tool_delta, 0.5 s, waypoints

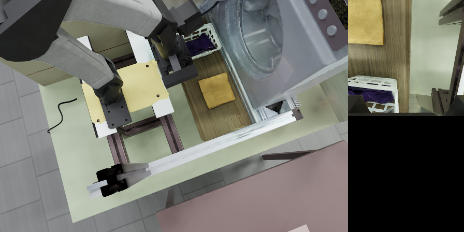R -9 639 340, 17 98 4, -93 18 -33, 44. Camera 718, 0 98 20, 100 0 0

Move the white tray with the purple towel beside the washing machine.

R508480443507499500501
